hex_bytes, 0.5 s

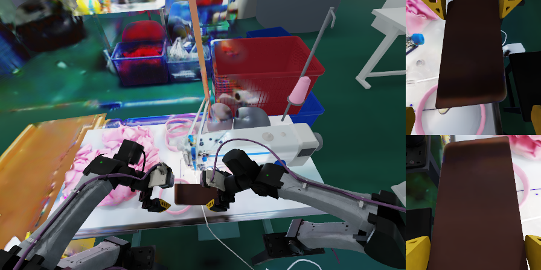R 4 641 249, -73 68 0, 1 1 100, 75. L -133 614 250, 72 70 -1, 0 -1 -100, 93. Camera 907, -2 78 62, 100 3 0

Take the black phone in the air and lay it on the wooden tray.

7F580F7FB7EF7FA7F0A0B7FB7FCA027C9811836000
